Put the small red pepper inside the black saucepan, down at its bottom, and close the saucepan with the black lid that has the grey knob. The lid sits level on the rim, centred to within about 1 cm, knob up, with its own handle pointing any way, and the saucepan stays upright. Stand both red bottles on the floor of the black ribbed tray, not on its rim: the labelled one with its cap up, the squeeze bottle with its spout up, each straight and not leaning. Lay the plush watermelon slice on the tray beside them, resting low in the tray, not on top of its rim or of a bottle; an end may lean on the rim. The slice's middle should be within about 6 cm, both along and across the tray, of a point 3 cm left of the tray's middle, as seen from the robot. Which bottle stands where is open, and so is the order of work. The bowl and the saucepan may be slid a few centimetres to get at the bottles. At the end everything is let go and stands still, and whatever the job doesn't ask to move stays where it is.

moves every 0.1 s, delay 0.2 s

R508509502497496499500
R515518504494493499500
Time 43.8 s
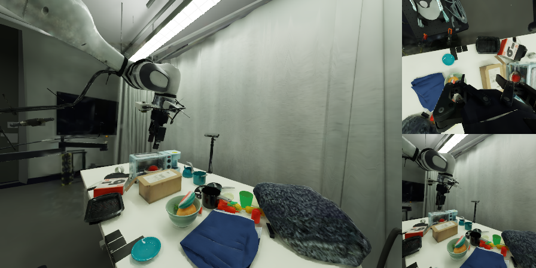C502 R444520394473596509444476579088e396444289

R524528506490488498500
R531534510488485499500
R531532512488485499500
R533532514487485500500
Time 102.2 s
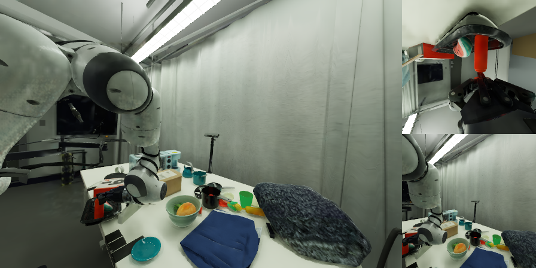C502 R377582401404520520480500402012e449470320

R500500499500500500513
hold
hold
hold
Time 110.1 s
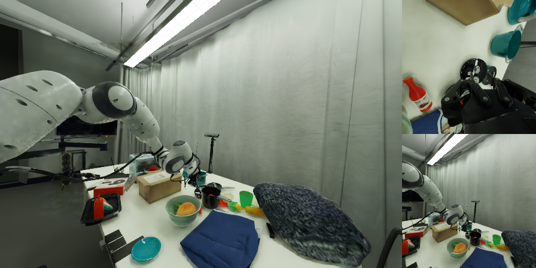C502 R499591460531583546535445576046e421481353

R499496500
R499497498
R499498497
R499499497
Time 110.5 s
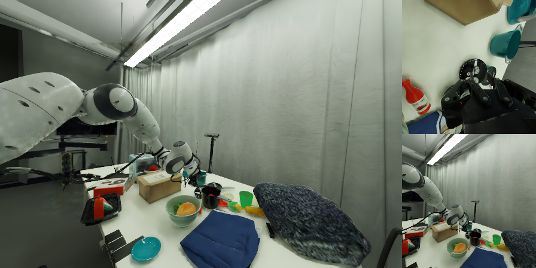C502 R499590461531583547535444575046e421482353

R498499497
R498498498
R498498498
R498498498
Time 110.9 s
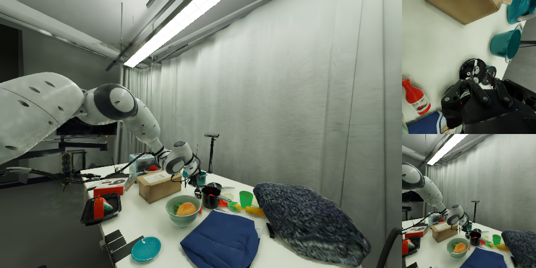C502 R499590461531583547535444575046e421482353

R498499497
R498500497
R498501496
R498502496
R498501497
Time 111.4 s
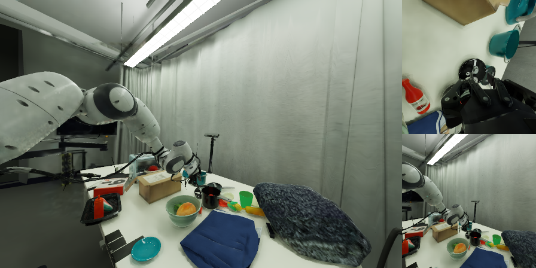C502 R499589461531583547535444575046e421481353

R498501498
hold
hold
hold
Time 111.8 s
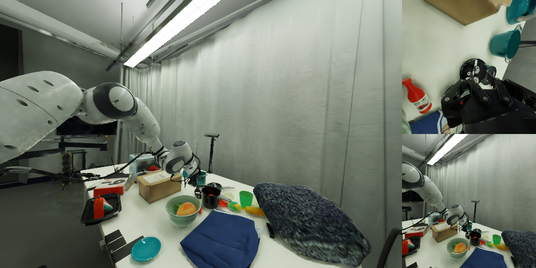C502 R498590461531583547535444575046e421481353

hold
hold
R502501502495499502500
R503502504491499504500
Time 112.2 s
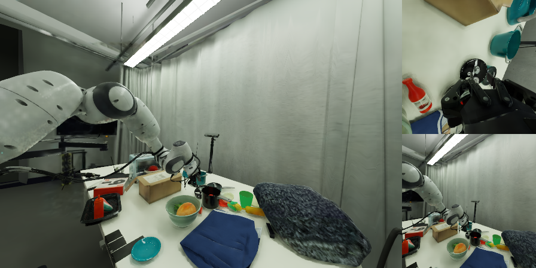C502 R498590460530583546535445576046e420481353

R507501508485498506500
R510501514482497508500
R515514519483498506500
R520529524485499504500
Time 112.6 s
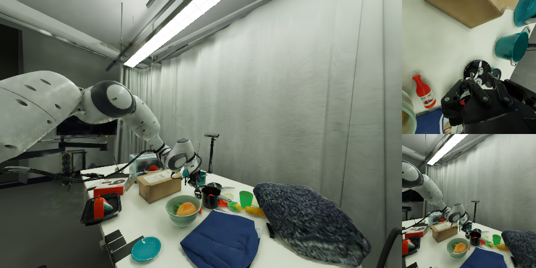C502 R496590459520591536536458583046e420482354

R521537523490501500500
R521539521494502497500
R519532518497502496500
R516523515498502496500
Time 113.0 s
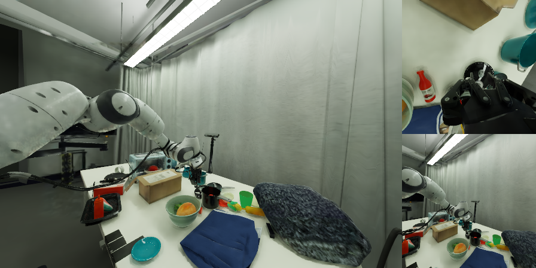C502 R498596462514596526536471589046e423489357

R513514512499502496500
R512508511499502497500
R511505509499502497500
R510505508499503497500
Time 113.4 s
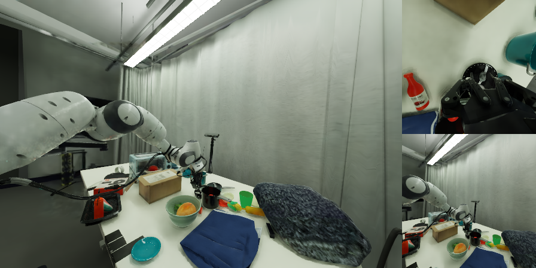C502 R499600464514596526536471589046e424494359

R510506507499503497500
R509507507499503497500
R508506507500502497460
R506503507500501498460
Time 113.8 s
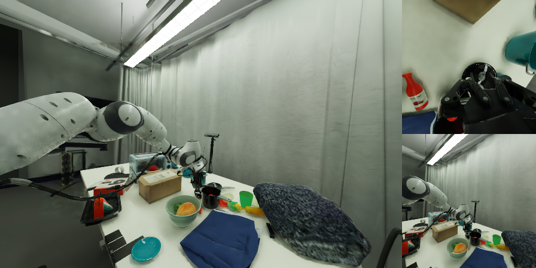C502 R500600464515596525537471589046e424496360

R504499506501500498460
R503497504501500499469
R501498500500500500479
R501499499500500500480
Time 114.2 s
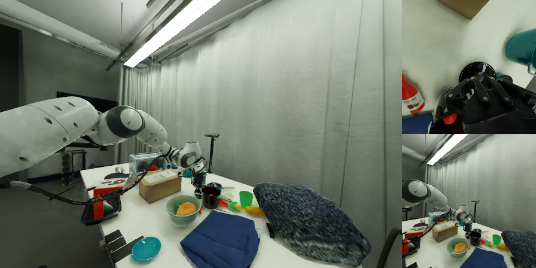C502 R502601466517595525537471588021e425498361

R500498499500500500480
R499498499
R498498499
R498499499
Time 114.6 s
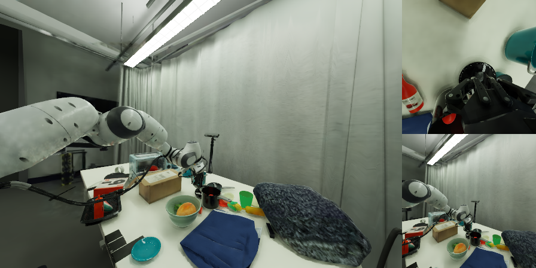C502 R502601466517595525537470588021e425498361

R498499499
R495490505
R492482510
R486471518
R482463523
R482463522
R485467519
R491479511
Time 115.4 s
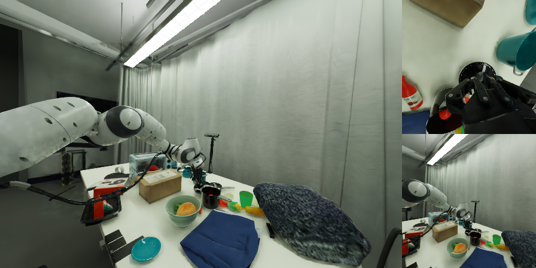C502 R498593473517595525536470588021e424498361

R496490504
R499497500
R499500498
hold
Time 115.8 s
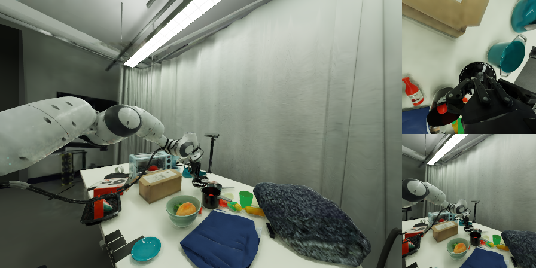C502 R496587476517595525537470588021e422498361

hold
hold
hold
hold
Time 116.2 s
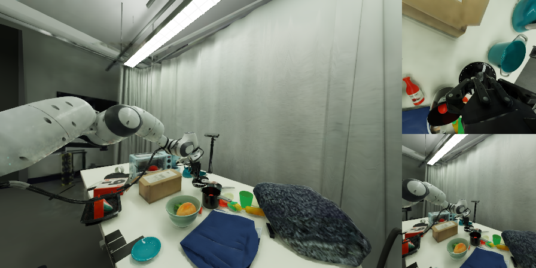C502 R496587475517595525537471588021e422498361

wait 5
R500486500496499502490
R500473500493498504490
R508461488489496507490
R517456477487495508490
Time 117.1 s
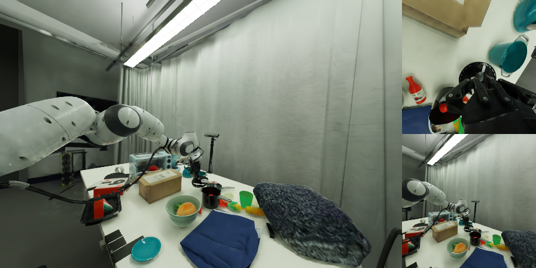C502 R495583474514597519537477590021e424498361

R526470467489495507490
R529486464493495505490
R527501462495495504490
R516506473497495503490
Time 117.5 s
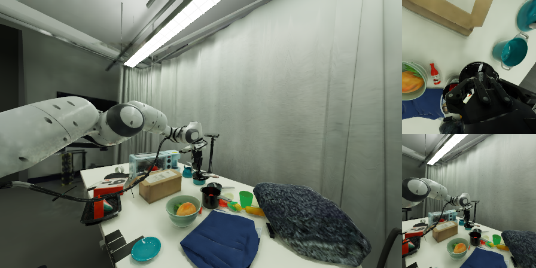C502 R502573463507599508537490593021e429497359

R511506470497495503490
R509504465497495503490
R511503459497495504490
R508501466498496504490
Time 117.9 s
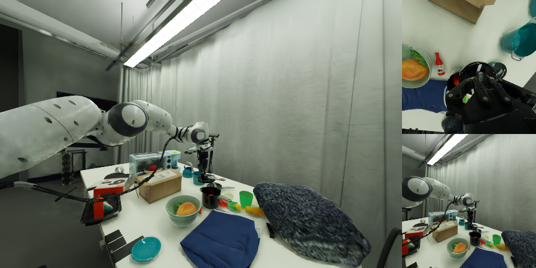C502 R508575455506600504535494593021e432496357

R508503467499496504490
R505506471500496503490
R504508473500496503490
R504508477500496502490
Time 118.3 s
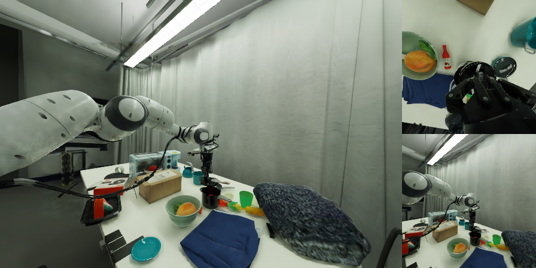C502 R511576446503600501535498594021e432492355

R504506482501496501490
R503504488502496501490
R502506493503496500490
R501507497503497500490
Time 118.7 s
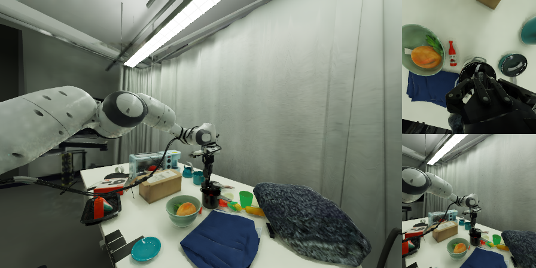C502 R513578440501600498534501594021e432490353

R500509499503497500490
R499510500503497500490
R500511502503496500490
R500511503504496500490
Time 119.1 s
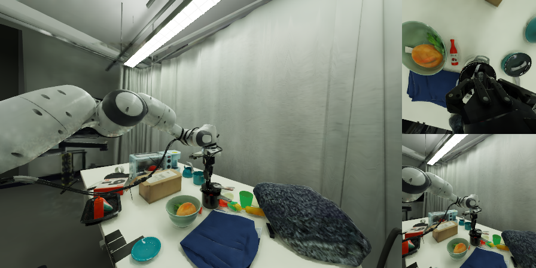C502 R513580438501600498534502594021e432489353

R499508504504496500490
R499507505504497500490
R499505505504497500490
R499504505504497500490
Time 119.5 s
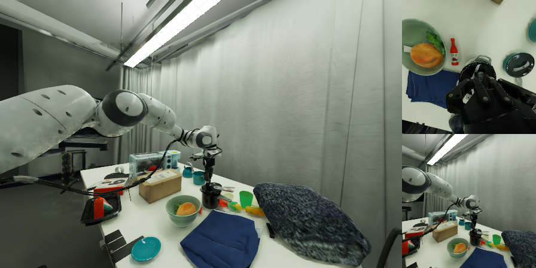C502 R513582438501600498534502594021e432489353

R499504505504497500490
R499504505504497500490
R498503504503497500490
R498501502502498501490
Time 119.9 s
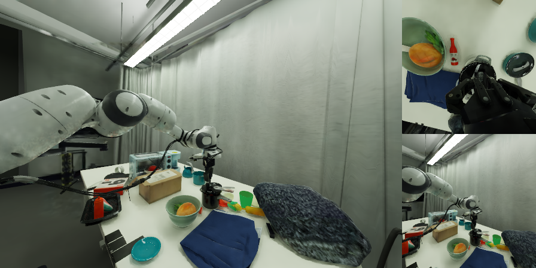C502 R513583439502600499532500595021e432489353

R498498501
R499497500
R500497500
hold
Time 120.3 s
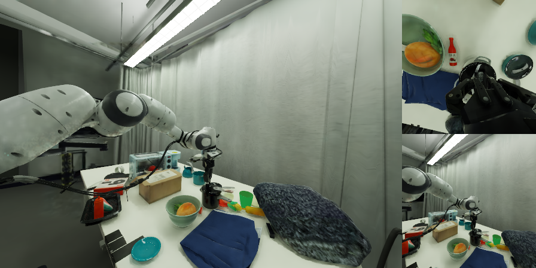C502 R513583439501600500531499595021e432489353

hold
hold
R499502501
hold
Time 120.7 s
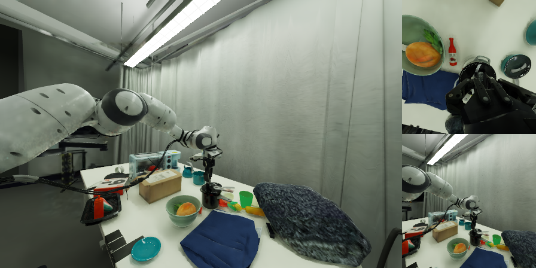C502 R513582439501600501531499595021e432489353

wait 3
R500502500
R500504500
R500505500
R500507501
R501506501
R501505502
